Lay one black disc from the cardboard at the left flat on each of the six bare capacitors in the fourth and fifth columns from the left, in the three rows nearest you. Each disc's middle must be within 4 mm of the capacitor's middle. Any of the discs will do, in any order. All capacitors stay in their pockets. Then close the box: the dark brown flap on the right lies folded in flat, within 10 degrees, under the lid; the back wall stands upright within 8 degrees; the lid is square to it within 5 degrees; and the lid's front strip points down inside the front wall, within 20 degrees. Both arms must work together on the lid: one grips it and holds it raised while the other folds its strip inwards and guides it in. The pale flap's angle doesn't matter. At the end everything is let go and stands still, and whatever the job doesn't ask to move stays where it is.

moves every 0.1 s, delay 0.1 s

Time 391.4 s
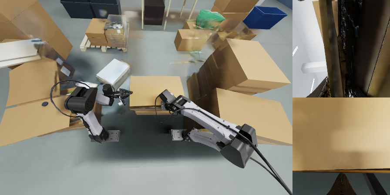C570 R542661293502597523600499499000 L473665322598511517489599502017

R500496524 L466490485494499497500
R502507519 L468484483494498497514
R501513513 L471478484494497498514
R498510511 L483480485495499498507
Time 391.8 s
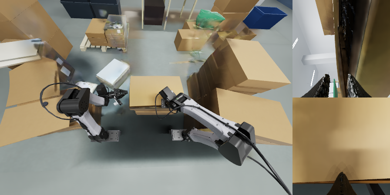C570 R542661297503597524600498497000 L462662323596510525490599501027

R498511508 L486480487494499499516
R500514506 L489485487492498499516
R502516504 L487485487492497499508
R503516503498498498500 L490488488492498499500
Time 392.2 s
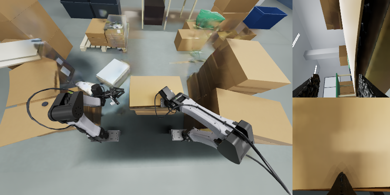C570 R541662299501597526600499497000 L457656323595509530490599503046

R502514503498499498500 L492492489492498500514
R502513503 L493495488491498500514
R503513503 L493495489492498500507
R503513502498499498500 L492495490493497500500
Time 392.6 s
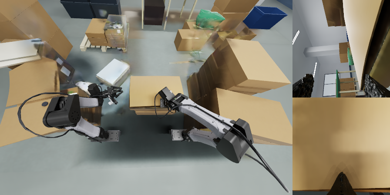C570 R541664299501597526600499498000 L454652323594509533490599502059

R503513502498499498500 L492496491493497500500
R503513502498499498500 L492496491492497500500
R503513502497499498500 L494497491493497500500
R503511502497499498500 L496499490493498500500
